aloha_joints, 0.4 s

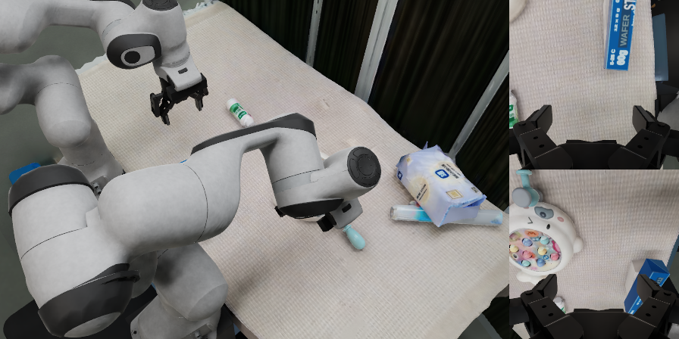R joints 3 -37 -20 -161 15 119 26, 314 -249 242, 0 42 -91, -100 0 0, 85. L joints -15 -51 -11 -169 -15 118 36, 243 120 235, -3 -8 -100, -100 8 2, 85. Camera -90 -624 1197, 33 43 -84, 80 -61 0
[-0.255, -0.891, -0.183, -2.956, -0.262, 2.062, 0.624, 1.00, 0.061, -0.652, -0.341, -2.816, 0.255, 2.085, 0.447, 1.00]

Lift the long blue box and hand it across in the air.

[-0.361, -0.887, -0.268, -3.002, -0.364, 2.136, 0.547, 1.00, 0.094, -0.598, -0.451, -2.830, 0.337, 2.093, 0.317, 1.00]
